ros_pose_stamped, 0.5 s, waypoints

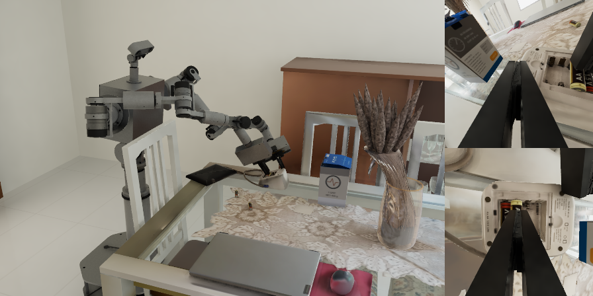R 560 84 68, 43 34 -84, 89 1 46, 0. L 618 133 87, 50 -82 -29, -83 -36 -43, 0. Camera 982 -1680 836, -32 88 -34, 94 34 0
right_pose: {position: {x: 0.5600, y: 0.0839, z: 0.0675}, orientation: {x: 0.645, y: 0.709, z: 0.282, w: 0.046}}
right_gripper: {position: 0.0000}
left_pose: {position: {x: 0.6180, y: 0.1328, z: 0.0870}, orientation: {x: 0.591, y: -0.542, z: 0.574, w: 0.165}}
left_gripper: {position: 0.0000}

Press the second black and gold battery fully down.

right_pose: {position: {x: 0.5620, y: 0.0840, z: 0.0621}, orientation: {x: 0.644, y: 0.709, z: 0.283, w: 0.044}}
left_pose: {position: {x: 0.6173, y: 0.1330, z: 0.0846}, orientation: {x: 0.595, y: -0.548, z: 0.564, w: 0.163}}
